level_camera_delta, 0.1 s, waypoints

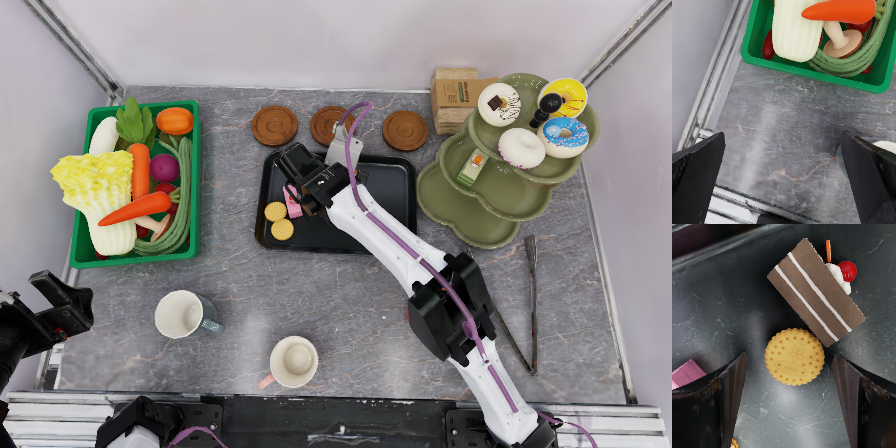R -4 743 302, 19 83 53, 94 1 -35, 71. L -417 543 54, -26 62 74, 94 0 33, 92. Camera 766, 0 95 31, 100 0 0

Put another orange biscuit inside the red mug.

R500498502501500500501 L500500500499500500500
